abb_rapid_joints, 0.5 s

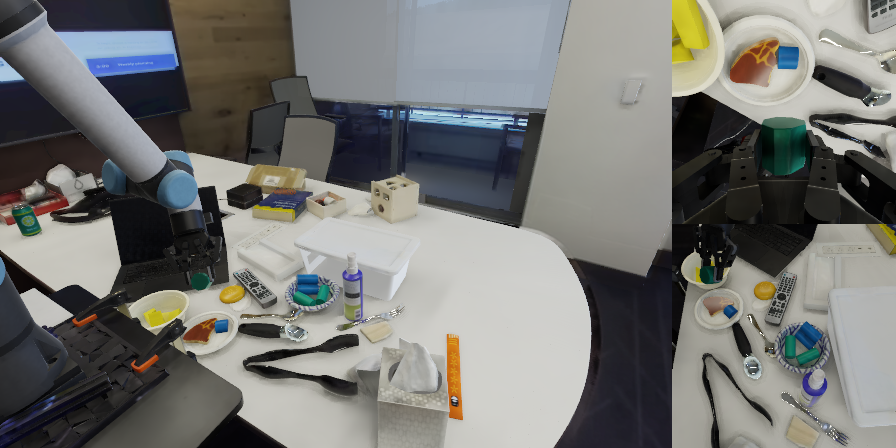R joints -184 -69 131 -134 -117 -44, 361 -2 167, -31 -44 -85, 72 -68 9, 37. Camera -47 -660 653, 74 49 -46, 53 -85 -4
MoveAbsJ [-183.6,-69.5,131.4,-134.0,-117.0,-44.5], vmax, fine, tool0;
g_MoveTo 36.5;

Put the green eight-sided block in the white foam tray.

MoveAbsJ [-187.5,-51.0,107.6,-139.8,-99.6,-73.1], vmax, fine, tool0;
g_MoveTo 0.3;
